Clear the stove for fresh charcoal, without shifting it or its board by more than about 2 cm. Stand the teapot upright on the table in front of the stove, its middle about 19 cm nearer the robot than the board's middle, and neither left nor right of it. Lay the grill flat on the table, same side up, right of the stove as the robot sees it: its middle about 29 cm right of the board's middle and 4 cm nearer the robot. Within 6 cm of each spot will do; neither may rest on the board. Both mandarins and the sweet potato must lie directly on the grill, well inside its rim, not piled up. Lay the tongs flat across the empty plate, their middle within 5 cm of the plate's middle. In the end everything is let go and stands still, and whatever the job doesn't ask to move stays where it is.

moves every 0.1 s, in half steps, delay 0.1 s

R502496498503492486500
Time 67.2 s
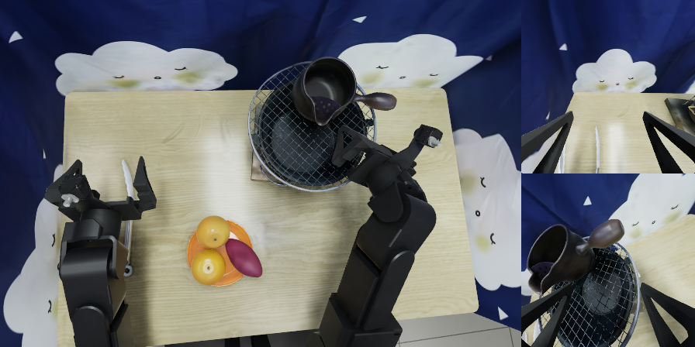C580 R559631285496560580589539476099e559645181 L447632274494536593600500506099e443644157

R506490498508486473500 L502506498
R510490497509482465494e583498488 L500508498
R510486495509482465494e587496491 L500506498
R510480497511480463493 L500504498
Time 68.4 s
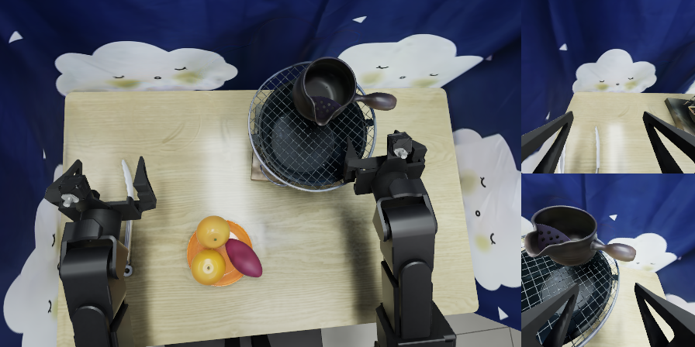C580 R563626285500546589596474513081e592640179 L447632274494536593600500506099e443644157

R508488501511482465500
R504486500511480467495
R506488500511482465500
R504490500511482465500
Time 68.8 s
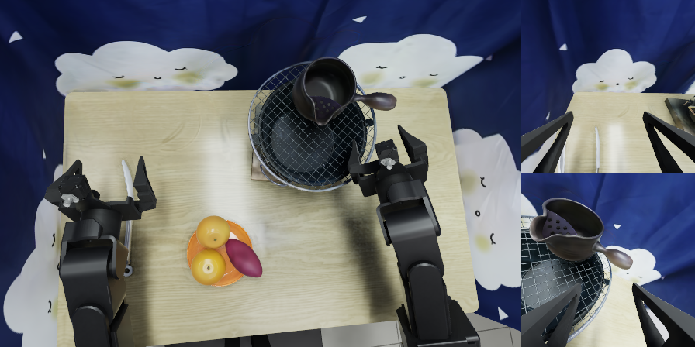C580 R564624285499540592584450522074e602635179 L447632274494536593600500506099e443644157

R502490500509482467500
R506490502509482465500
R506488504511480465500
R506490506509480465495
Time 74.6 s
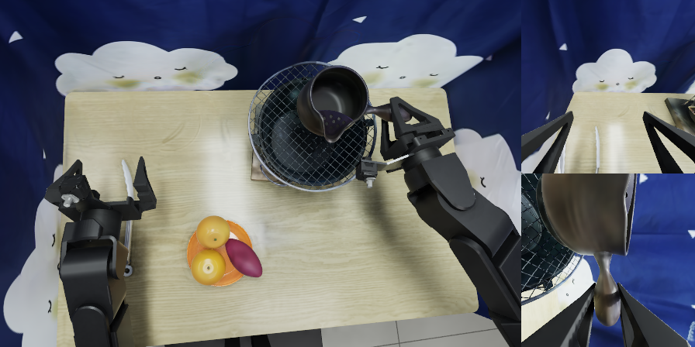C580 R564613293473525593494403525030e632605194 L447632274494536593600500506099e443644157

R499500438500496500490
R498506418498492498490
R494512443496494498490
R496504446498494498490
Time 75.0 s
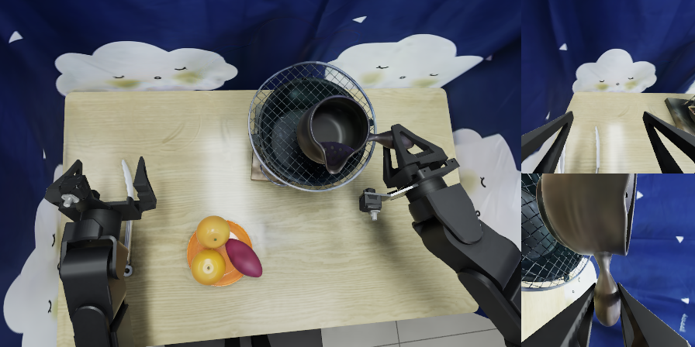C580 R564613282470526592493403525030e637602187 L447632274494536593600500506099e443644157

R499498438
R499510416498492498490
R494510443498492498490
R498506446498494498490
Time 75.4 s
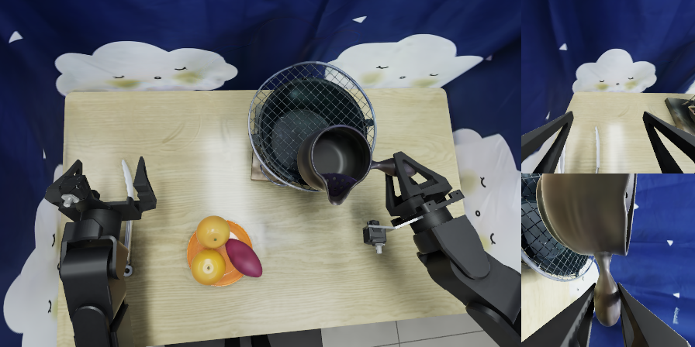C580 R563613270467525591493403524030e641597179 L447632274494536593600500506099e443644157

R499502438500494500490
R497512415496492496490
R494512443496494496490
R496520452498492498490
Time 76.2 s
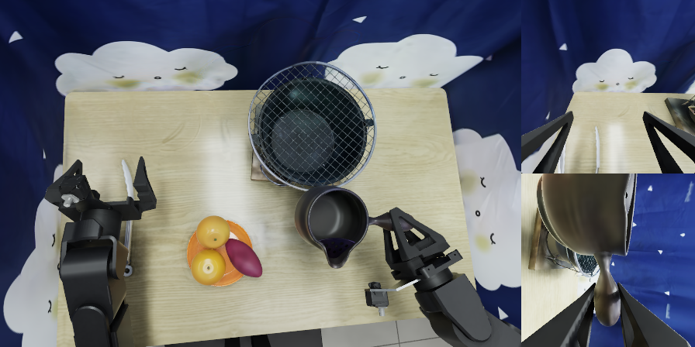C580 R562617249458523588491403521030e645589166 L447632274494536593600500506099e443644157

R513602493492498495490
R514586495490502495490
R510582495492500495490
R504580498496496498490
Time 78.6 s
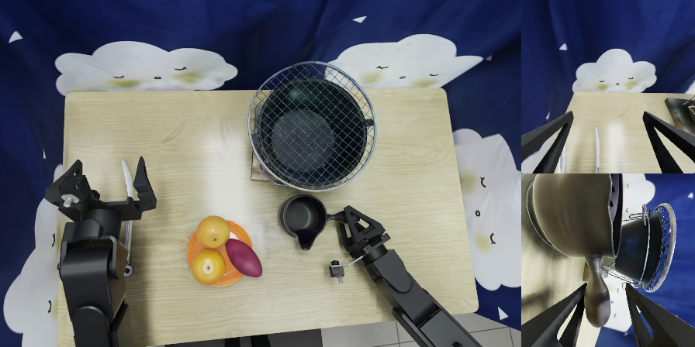C580 R562665252452523585489403521055e629614162 L447632274494536593600500506099e443644157

R516502471
R530492446
R533490440
R504450444500506498500
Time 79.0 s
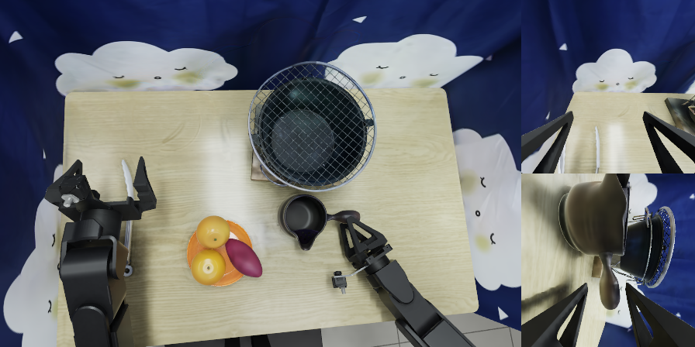C580 R565667244453526584488404524055e631611158 L447632274494536593600500506099e443644157

R470416444504516502500
R435384453507516509500
R430380476505520508500
R428372524509522511508
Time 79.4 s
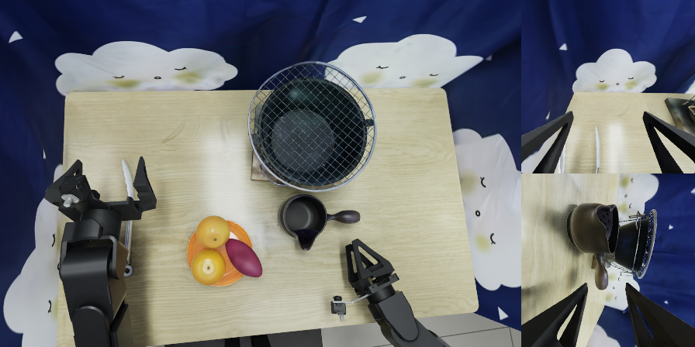C580 R563657234466530589487405527055e633607151 L447632274494536593600500506099e443644157

R426374548511520513508
R436386579513520511508
R441396588511518511500
R462430553509508509500
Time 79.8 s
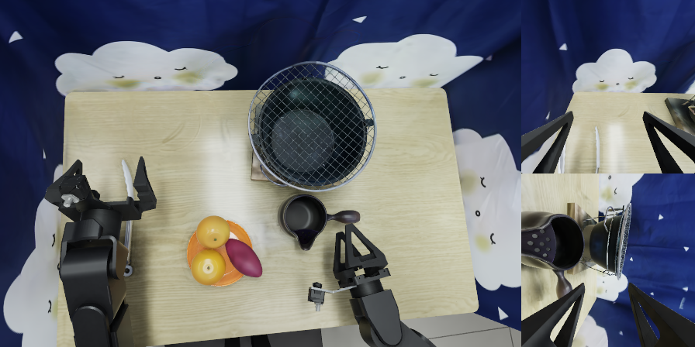C580 R552640245481527594493404526064e625617154 L447632274494536593600500506099e443644157

R480456519508500507500
R499492492
R498494494
R498492494
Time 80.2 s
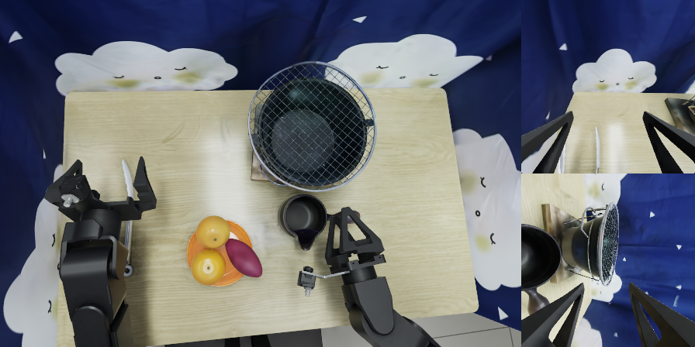C580 R548634250483523596496403523065e620623159 L447632274494536593600500506099e443644157

R498492496
R500494496
R500496498
hold
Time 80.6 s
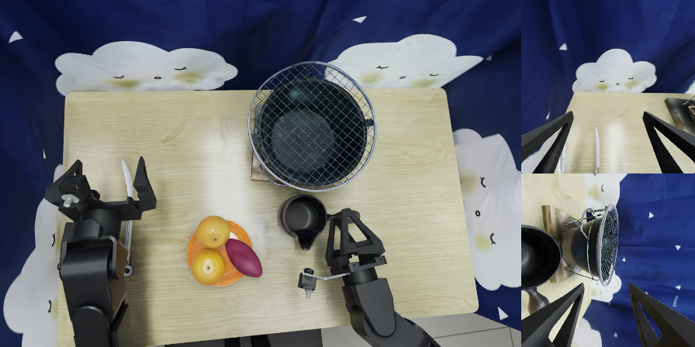C580 R548633250483523596496403523065e620623159 L447632274494536593600500506099e443644157

hold
hold
hold
R495516518514500503481
R489530533528500506481
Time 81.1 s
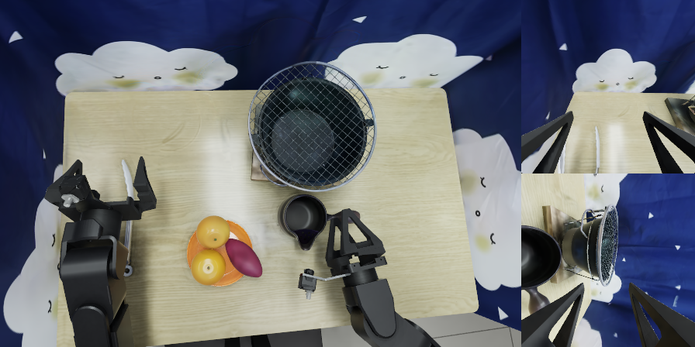C580 R548631250482519596498402519061e620623159 L447632274494536593600500506099e443644157

R498558528510502499490
R498564528504504496487
R493532534516502501487
R494536532512502501492
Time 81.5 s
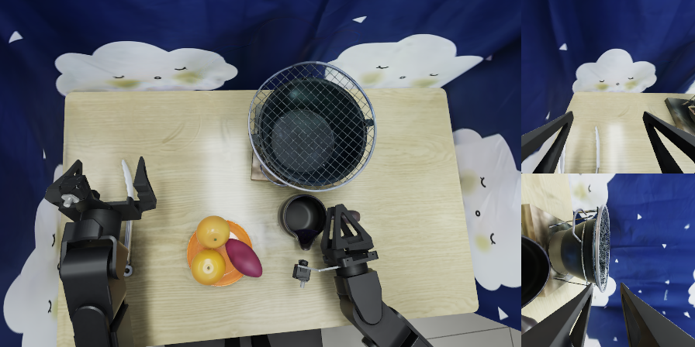C580 R546635254481505598501400506035e617625159 L447632274494536593600500506099e443644157

R496536528
R498524528
R494510528
R497510518
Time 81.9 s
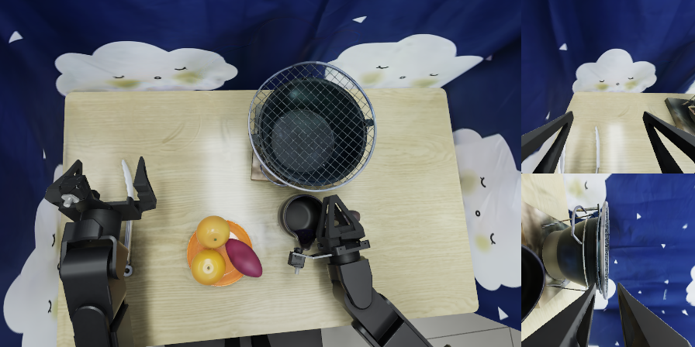C580 R546638259481501598502400502031e614628161 L447632274494536593600500506099e443644157

R497512516
R497512518
R494510524
R494510524
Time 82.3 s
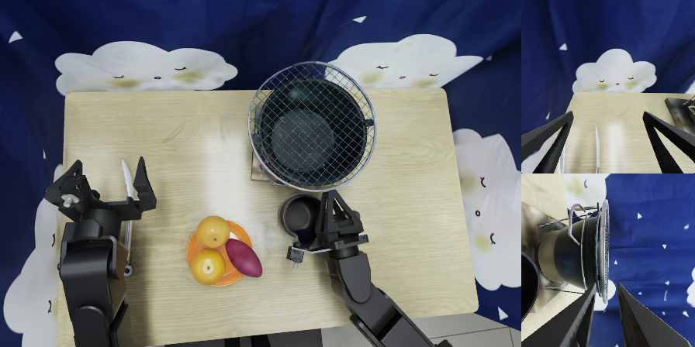C580 R545639261481501598501400501031e613629163 L447632274494536593600500506099e443644157

R496510520
R497510512
R497510508
R498510506498502500468
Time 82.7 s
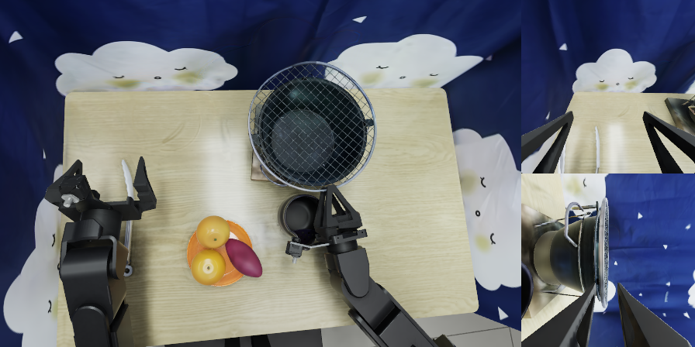C580 R545638263481501598501400501031e612630165 L447632274494536593600500506099e443644157

R498510506498502500468
R498506504500500500483
R500504504500500498494
R502504502500500498494
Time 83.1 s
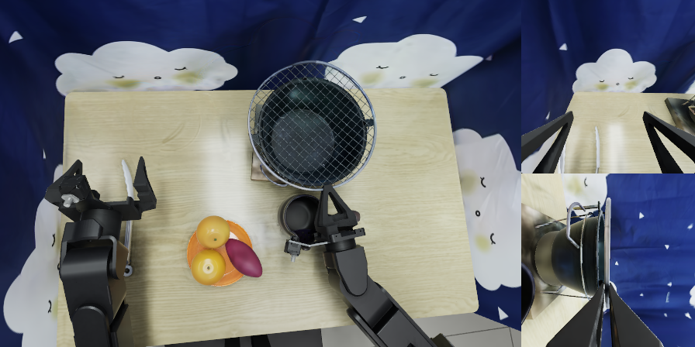C580 R545639263482502598502400502006e612630165 L447632274494536593600500506099e443644157

R500502500500500500494
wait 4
R500460496504500498494
R503418492506500496494
R499416492510500501494
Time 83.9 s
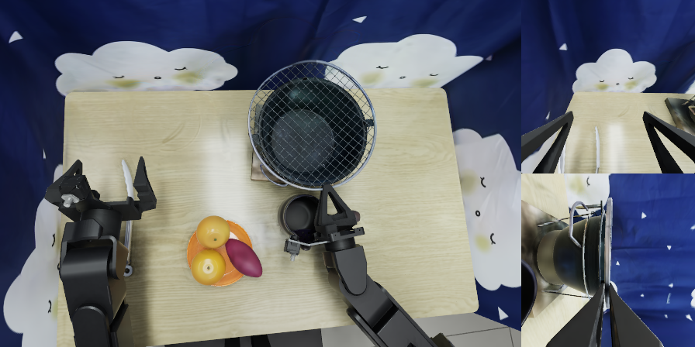C580 R544639263482504598499400504006e612630165 L447632274494536593600500506099e443644157

R498434496514498505494
R500466502508498505494
R502474502506500502494
R504474502506500502494
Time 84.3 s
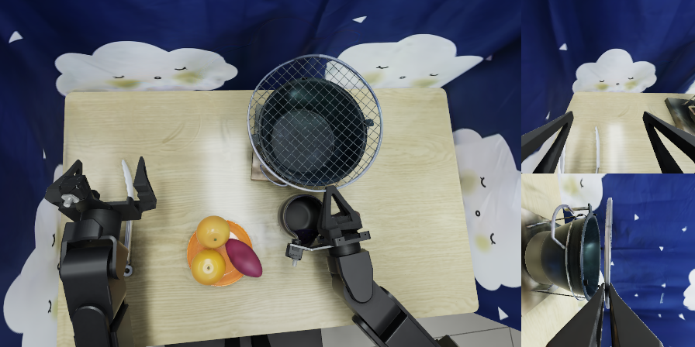C580 R544633262482502598499400502006e613629166 L447632274494536593600500506099e443644157

R502474502506500502494
R502476502506500502494
R502484502
R502492500
R502496500
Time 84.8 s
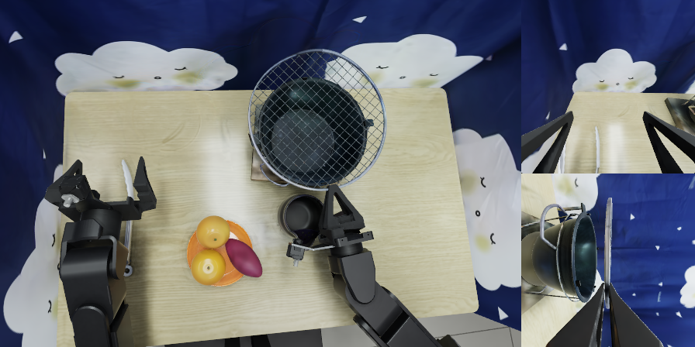C580 R544630263482500598500400500006e613629166 L447632274494536593600500506099e443644157

hold
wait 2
R530500498500506500494
R560500497500510500494
R581504492498512498494
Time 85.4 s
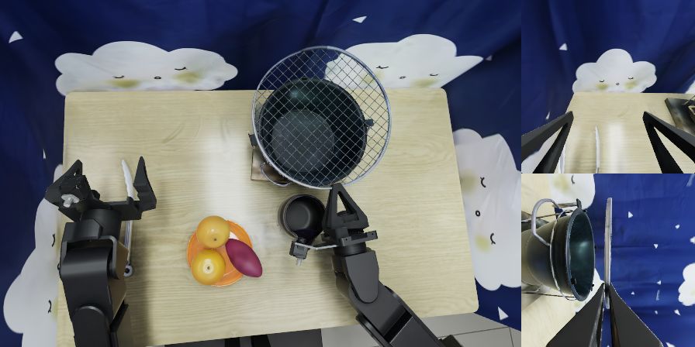C580 R548629263484498599501400498006e615628166 L447632274494536593600500506099e443644157

R551514490496508498494
R549508492496508500494
R561508491496510500494
R579508488498514498494
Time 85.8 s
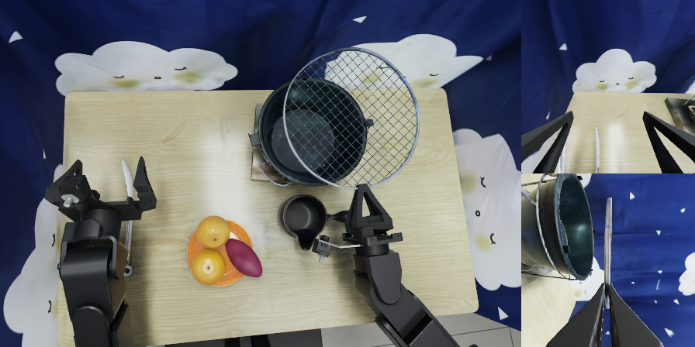C580 R559629262490498599501400498006e620623162 L447632274494536593600500506099e443644157

R551512492496508498494
R551514494496508498494
R567516493496512500494
R585520491494514498494
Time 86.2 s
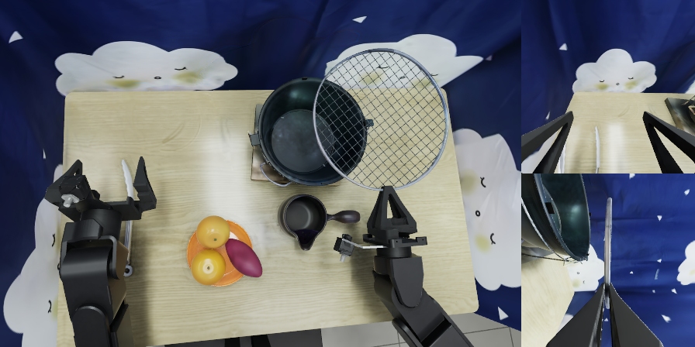C580 R570627261496497600502400497006e625618158 L447632274494536593600500506099e443644157

R557524492494510496494
R557524494494510496494
R569522493494514498494
R587522491492516495494
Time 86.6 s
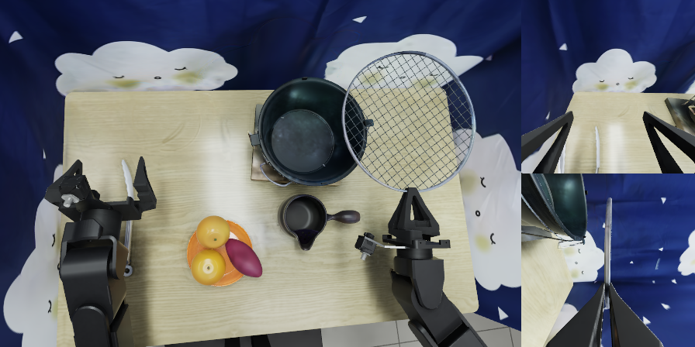C580 R582627261503497600502400497006e629613154 L447632274494536593600500506099e443644157

R561524493492510497494
R561530495492512497494
R571536493492518499494
R587544493490520495494
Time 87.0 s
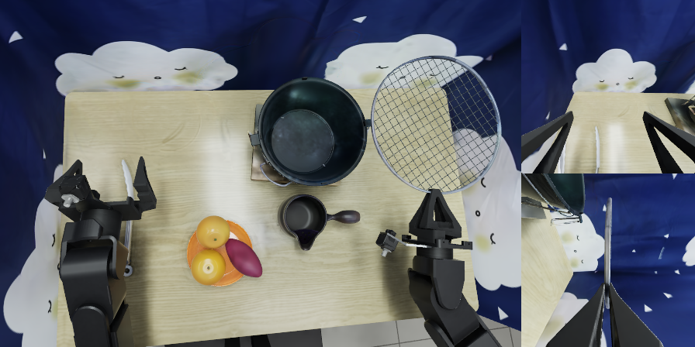C580 R593627260511499599502400498006e632609152 L447632274494536593600500506099e443644157

R561538493490514495494
R546554496484506497494
R540574497478502502494
R550590498474504500494
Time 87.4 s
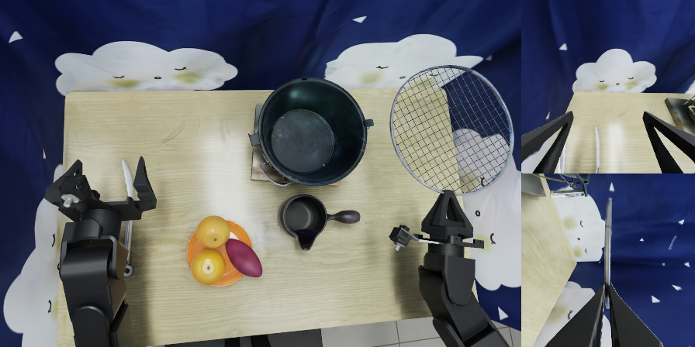C580 R602633260517504599503400504006e633607150 L447632274494536593600500506099e443644157

R538596497474504498494
R524598498476502500494
R512596501476502502494
R512568499484504501494
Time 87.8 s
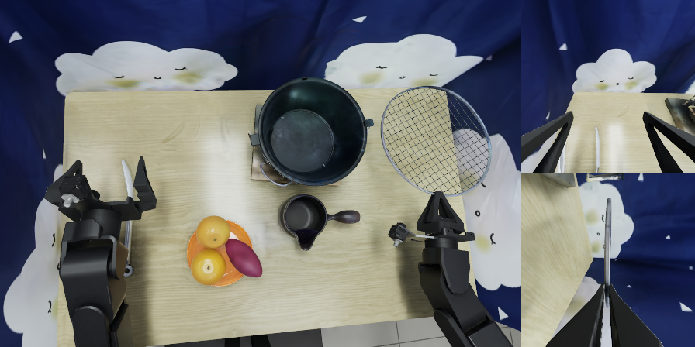C580 R607647261517519597503402518006e633607152 L447632274494536593600500506099e443644157

R506568496486504501494
R506578496486502503494
R506586494484502503506
R511582489482504501500
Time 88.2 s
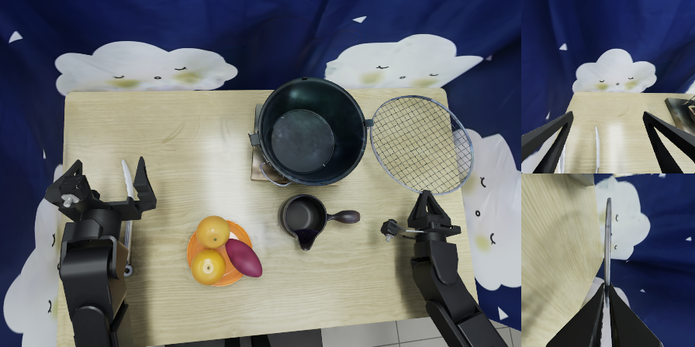C580 R608658262516526595505403525006e631610155 L447632274494536593600500506099e443644157

R507580485470504504514
R503580482461504507500
R499572484461500505500
R503570484459500505494
